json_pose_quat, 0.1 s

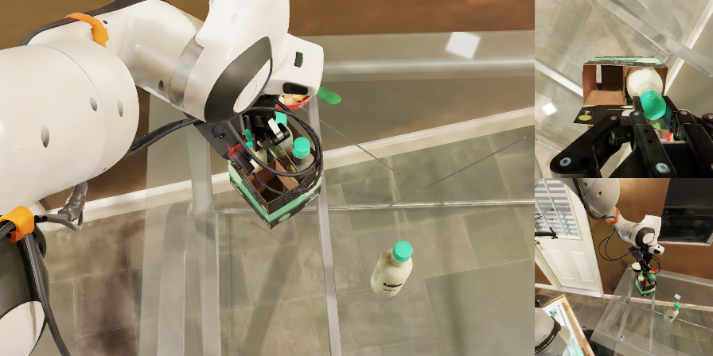R 579 -68 166, -3 -1 -100, 46 89 -2, 25. Camera 146 -296 1076, 38 18 -91, 43 -90 0
{"arm": {"position": [0.579, -0.068, 0.166], "rotation": [0.015, -0.235, -0.972, 0.009], "gripper": 0.025}}

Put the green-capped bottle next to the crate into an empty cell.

{"arm": {"position": [0.577, -0.068, 0.159], "rotation": [0.002, -0.235, -0.972, 0.001], "gripper": 0.000}}
